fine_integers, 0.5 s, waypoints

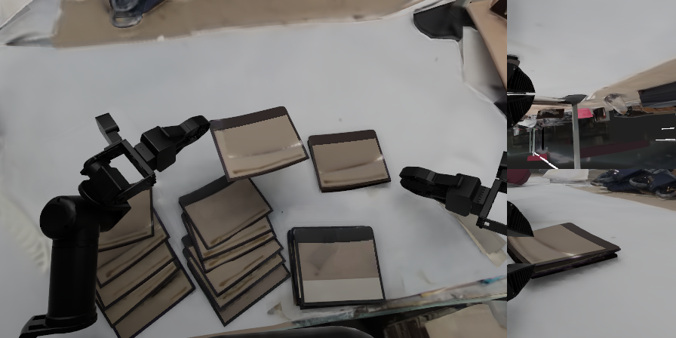R 406 -403 66, 65 62 -44, -24 -39 -89, 29. L 558 62 164, 59 -78 -21, 2 -24 97, 2. Camera 149 4 720, 45 -6 -89, -14 -99 0
40573,-40325,6577,-19552,7072,-5822,2887,55760,6223,16436,17521,4649,5595,224

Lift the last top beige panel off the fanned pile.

40889,-38896,6952,-19358,6832,-5790,3002,55802,6186,16627,17497,4589,5624,0
